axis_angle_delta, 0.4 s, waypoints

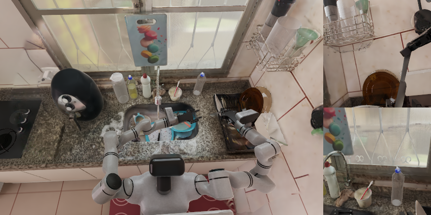R 379 -351 314, 86 25 -43, 26 -96 -3, 8. L 405 -229 227, 23 -97 1, -96 -23 -18, 40. Camera -108 20 1150, 53 -3 -85, -5 -100 0

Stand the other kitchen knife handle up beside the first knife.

right position: -11.4 -11.4 3.2; rotation: 0.39 -0.74 -0.55 19.7; gripper: 0.0
left position: -1.4 2.2 0.0; rotation: -0.09 0.90 -0.42 5.0; gripper: 4.0
